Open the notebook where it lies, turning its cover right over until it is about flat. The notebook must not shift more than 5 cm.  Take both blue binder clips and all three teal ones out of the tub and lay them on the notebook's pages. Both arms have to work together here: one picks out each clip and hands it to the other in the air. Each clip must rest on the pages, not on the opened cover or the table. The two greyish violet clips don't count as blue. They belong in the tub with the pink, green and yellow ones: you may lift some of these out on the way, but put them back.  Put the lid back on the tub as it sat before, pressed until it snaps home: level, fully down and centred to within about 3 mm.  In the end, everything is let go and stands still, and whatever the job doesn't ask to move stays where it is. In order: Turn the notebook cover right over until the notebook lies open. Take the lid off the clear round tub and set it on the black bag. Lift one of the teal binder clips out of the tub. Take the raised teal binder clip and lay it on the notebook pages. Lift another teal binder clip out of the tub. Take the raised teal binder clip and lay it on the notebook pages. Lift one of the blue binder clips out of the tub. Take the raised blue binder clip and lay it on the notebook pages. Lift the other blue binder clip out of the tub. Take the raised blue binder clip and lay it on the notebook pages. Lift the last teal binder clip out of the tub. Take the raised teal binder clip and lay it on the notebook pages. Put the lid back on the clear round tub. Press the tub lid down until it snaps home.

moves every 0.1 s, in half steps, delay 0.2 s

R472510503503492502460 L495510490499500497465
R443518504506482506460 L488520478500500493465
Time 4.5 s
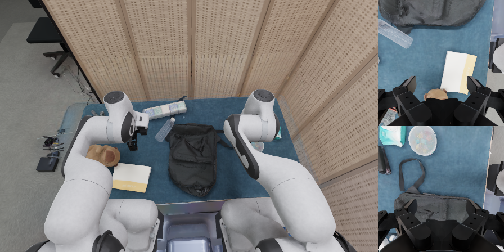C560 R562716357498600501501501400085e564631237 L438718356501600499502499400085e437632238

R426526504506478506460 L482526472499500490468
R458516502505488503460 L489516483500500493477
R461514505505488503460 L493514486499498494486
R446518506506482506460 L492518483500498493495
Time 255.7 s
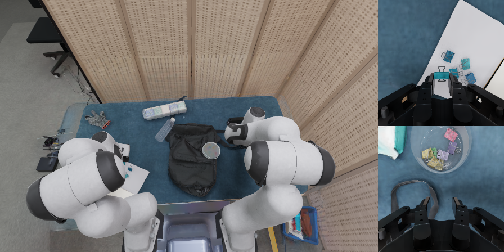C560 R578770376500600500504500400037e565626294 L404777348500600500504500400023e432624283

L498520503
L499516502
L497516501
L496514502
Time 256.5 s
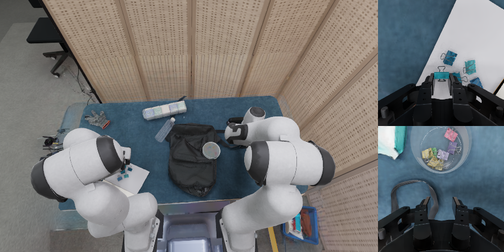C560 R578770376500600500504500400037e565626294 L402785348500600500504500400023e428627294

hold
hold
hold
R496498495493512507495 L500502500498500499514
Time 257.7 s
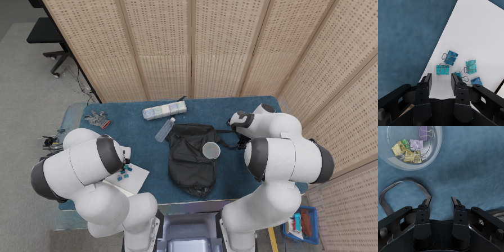C560 R575769372476596488473481405032e566627297 L403781349500600501504501400034e430626289

R496500500495512508500 L500452496
R497498498495512508500 L514460500
R492498497492516512500 L531456503498502499500
R493498496491518513500 L542436508499504497500
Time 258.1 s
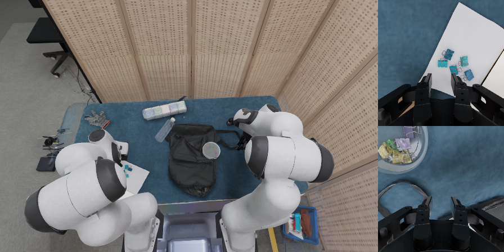C560 R573768371469594486465474410032e567628298 L404769349500600500504500400034e435624272

R498500499496510507500 L525458502
R494498498496510507500 L534482506498504496500
R489498498495514511500 L555490512498506496500
R493498496493518515500 L573478519499508494500
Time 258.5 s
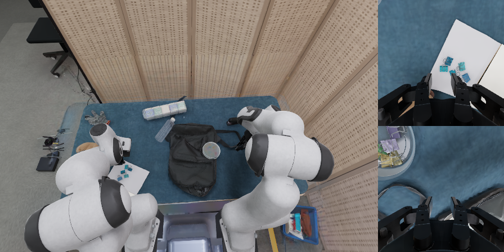C560 R572768370461591485457468416032e567628299 L410760350502600500501500400034e439624262

R500500500495512508500 L544482509500504496500
R496498500495510508500 L541490507499504494500
R489496498493514510500 L553492510499506494500
R493498496492518512500 L575488517499508494500
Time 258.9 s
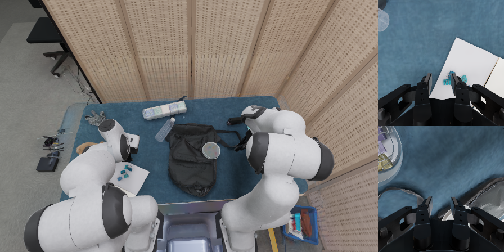C560 R571768369453587484452460422032e568629300 L422757353505600500497500400034e439624260

R498500499496512507500 L547490512
R494500501496510509500 L541492510498504496500
R491498499493514510500 L553490513499506494500
R495498497491518513500 L576486518499508494500
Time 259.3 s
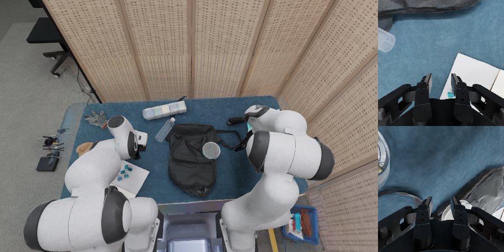C560 R569767368446583486447453429032e569629301 L433755355508600499492499400034e439624261

R498498499495512508500 L547492512
R496498500496512509500 L540494509498504496500
R493498500493516510500 L551492514499506494500
R493498496494518513500 L573488519499508494500
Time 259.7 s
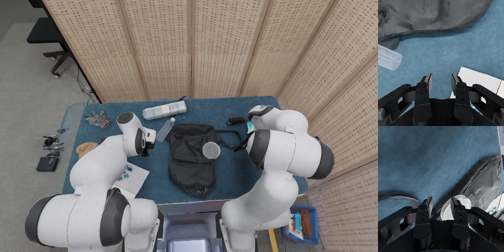C560 R568767367439578487443446438032e569629302 L445753358511599498488499401034e439624262

R497500498497510508500 L549494513
R495500497496510507500 L541494510498504496500
R492498497493516510500 L552492512499506494500
R493498496492518512500 L573488519497508493500
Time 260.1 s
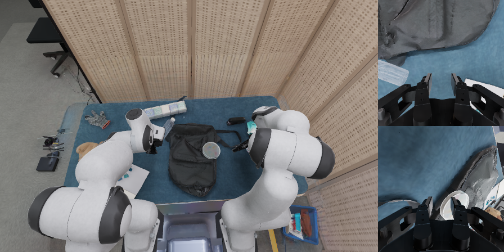C560 R567767365433573490441439446032e570630303 L456752361513599497483499401034e439624265

R499500497496512509500 L549494513
R496498500495512508500 L540494512498504496500
R493498500493516510500 L552490512500506496500
R493498496492518512500 L575486517499508494500
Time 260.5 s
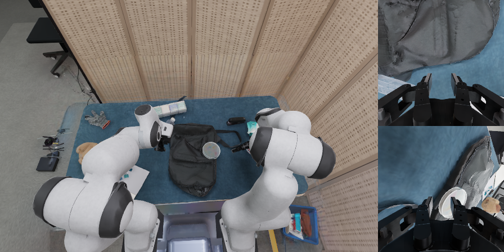C560 R566766364427568494441432457032e571630304 L468750364517599495479499402034e440624270

R497500498497512508500 L548494514
R496500500497510508500 L539494513498504496500
R496498500493514510500 L551492514499506494500
R494498494492518512500 L573488516499508494500
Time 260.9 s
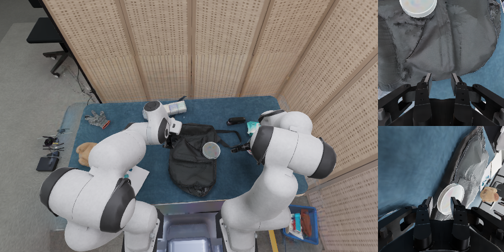C560 R565766364422563499441427466032e572631305 L479748367519598494474499403034e441624274

R499500497497512508500 L547494512
R494498498497512508500 L540494512499504497500
R493496500493516510500 L551490514499506494500
R496498495492518512500 L573488519497508493500
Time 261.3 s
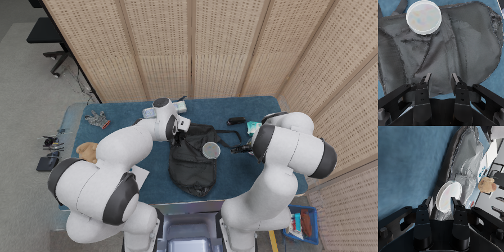C560 R564765362418557504443421475032e573631305 L490746369522597493470500405034e443624279

R499500497496512507500 L548494514
R494498498493516510500 L512498508
R489496498489524517500 L494498498
R491498492490530520500 L494498498
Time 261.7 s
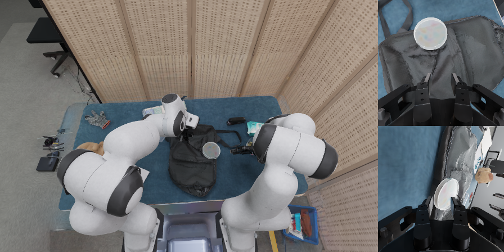C560 R563765362415552510447416487032e574631305 L501745372524597491467500406034e445624283

R494500491488530518500 L496498500
R489502495488528518500
R485508497489526517500
R486524503493518510500
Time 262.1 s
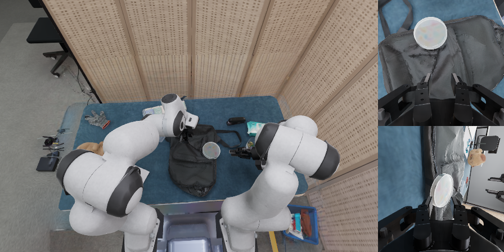C560 R560764359412541524459409506032e576632307 L501745372524597491467500406034e445624283

R485528505498506503500
R485528509
R489522510
R493518507503504499500
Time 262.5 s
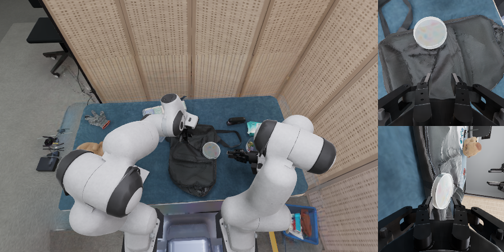C560 R557769359412538529464407512032e576635311 L500745372524597491467500406034e445624283

R496514507
R494514506
R492514505
R494516506
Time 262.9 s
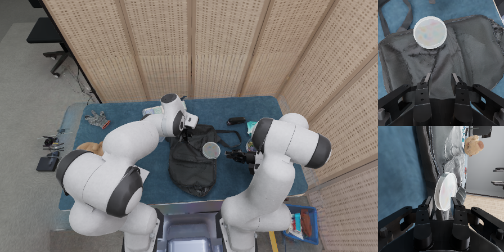C560 R555772360412537530465407512032e576637315 L500745372524597491467500406034e445624283

R497514505500502500500
R500508504
R501502503
R501500506
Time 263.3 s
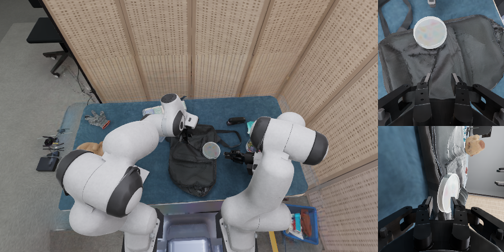C560 R554775360412537531465407513032e576638317 L500745372524597491467500406034e445624283

R502500504
hold
hold
hold
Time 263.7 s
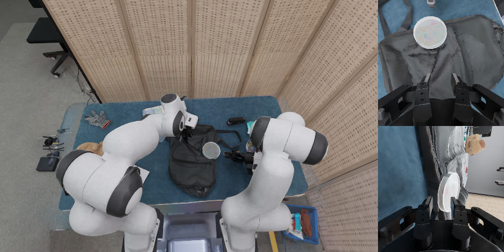C560 R554774361413537531465407513032e576638317 L500745372524597491467500406034e445624283

R490506505
R479510510
R474512511
R479510510
R487506508
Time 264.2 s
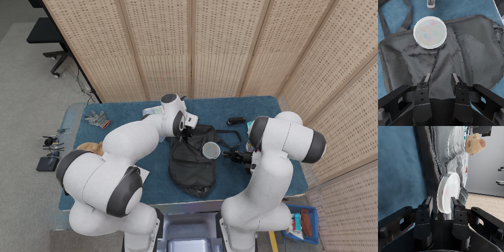C560 R551776362412537531465407512032e575639318 L500745372524597491467500406034e445624283

R495506504
R492506505
R491506506
R486506507
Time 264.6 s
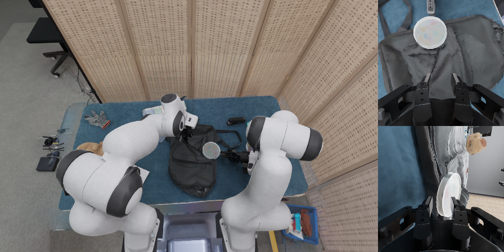C560 R549777363413537531465407513032e573639320 L500745372524597491467500406034e445624283

R488508507
R494506506
R499504502
hold
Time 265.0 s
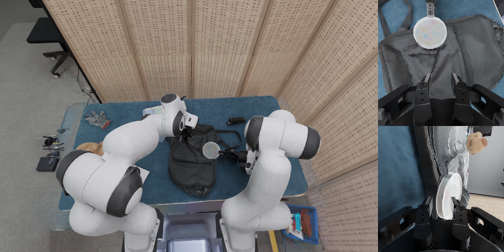C560 R547778364413537531465407512032e573640321 L500745372524597491467500406034e445624283

hold
hold
R500500500500500500467 L500500500500500500466
R500500500500500500467 L500500500500500500466
R500500500500500500471 L500500500500500500470
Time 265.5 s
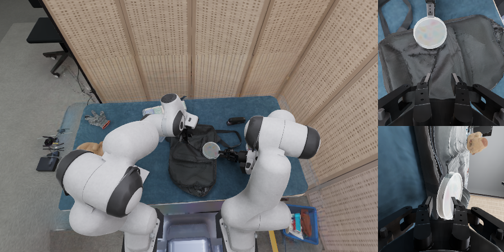C560 R547778364413537531465407512029e573640321 L500745372524597491467500406030e445624283

R502500501500500500481 L500500500500500500479
R500502500500498500483 L500500500500500500488
R500502500500498500483
R500502500500500500483
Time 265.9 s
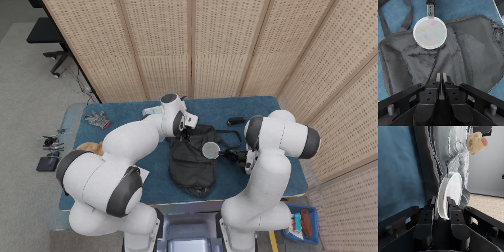C560 R547778364413537531465407512017e573640321 L500745372524597491467500406001e445624283

hold
hold
hold
hold
